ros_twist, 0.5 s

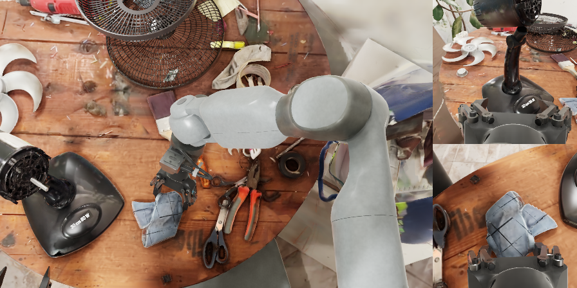R 371 20 16, -37 32 -87, 66 75 0, 70. L 291 322 202, 78 -24 -58, -27 -96 3, 89. Camera 162 -40 1202, 27 -8 -96, -28 -96 0

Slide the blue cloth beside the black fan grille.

right_twist: {linear: {x: 0.105, y: 0.008, z: 0.000}, angular: {x: 0.00, y: 0.00, z: -0.06}}
right_gripper: {position: 0.029}
left_twist: {linear: {x: 0.000, y: 0.000, z: 0.000}, angular: {x: 0.00, y: 0.00, z: 0.00}}
left_gripper: {position: 0.089}
